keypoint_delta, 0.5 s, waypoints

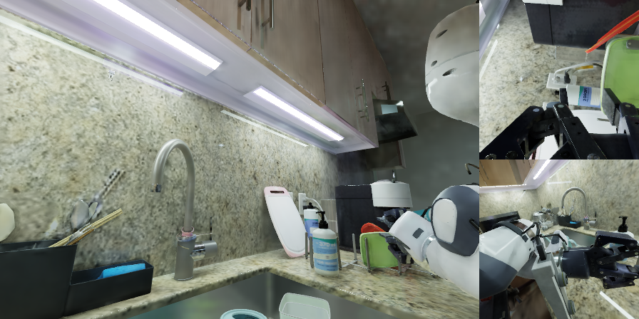R 429 59 601, 14 -14 98, 8 99 13, 40. Camera 200, -1 -22 98, 100 -3 0

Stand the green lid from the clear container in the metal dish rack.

R502470486505509501505500498
